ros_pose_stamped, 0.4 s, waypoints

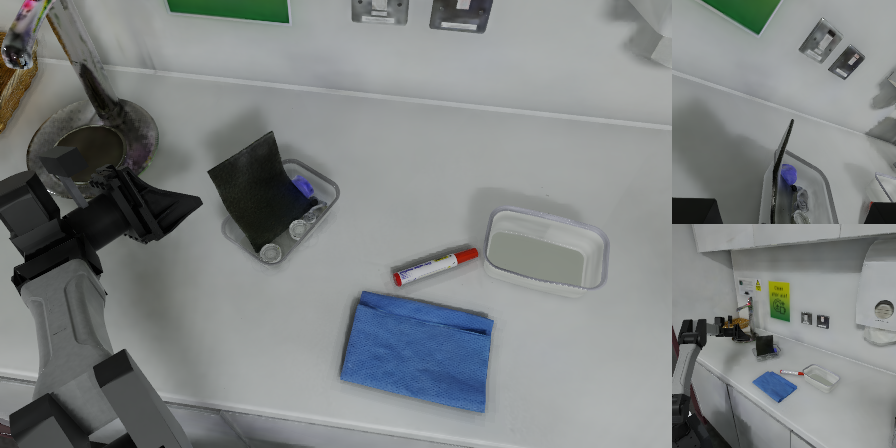R 505 289 112, 85 -50 -14, -34 -73 59, 30. Camera 152 6 750, 49 11 -86, 21 -98 0
pose: {position: {x: 0.5045, y: 0.2888, z: 0.1116}, orientation: {x: 0.753, y: 0.041, z: 0.546, w: 0.364}}
gripper: {position: 0.0303}

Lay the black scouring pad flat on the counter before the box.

pose: {position: {x: 0.5037, y: 0.2905, z: 0.0945}, orientation: {x: 0.753, y: 0.042, z: 0.541, w: 0.372}}
gripper: {position: 0.0301}
